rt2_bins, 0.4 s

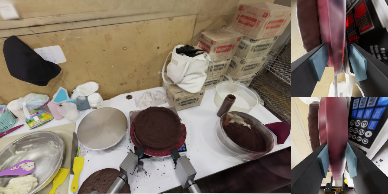R 395 -139 111, 93 35 -8, -7 -4 -100, 25. L 406 32 107, 85 -52 -10, -8 5 -100, 37. Base. Camera 73 3 837, 72 0 -70, 0 -100 -1

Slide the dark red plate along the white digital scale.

0 128 128 128 128 128 128 202 129 127 128 128 128 128 143 128 128 128
